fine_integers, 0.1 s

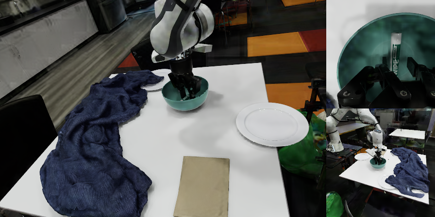R 606 -88 26, -3 1 -100, -85 53 3, 44. Camera 433 530 465, 34 -74 -59, -94 -26 -22
60580,-8839,2569,15102,-27325,-281,4416

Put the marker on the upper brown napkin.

61012,-8962,2350,15175,-27434,34,4431
